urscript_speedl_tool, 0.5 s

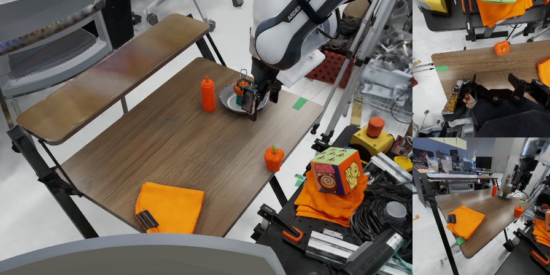R 143 748 874, 1 100 -2, -65 -1 -76, 88. Camera 865, 0 69 72, 100 0 0

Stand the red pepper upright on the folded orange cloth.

speedl(in_tool([0.074, 0.055, 0.053, 0.00, 0.00, 0.00]), a=5)
rq_move(0)
